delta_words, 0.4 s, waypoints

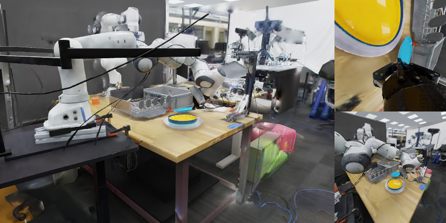R 182 408 1474, -38 78 50, -45 -63 63, 3. Camera 476, 0 28 96, 100 0 0

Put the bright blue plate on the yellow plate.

R left 1 up 21 away 4 tipaway 2 ccw 1 close 2
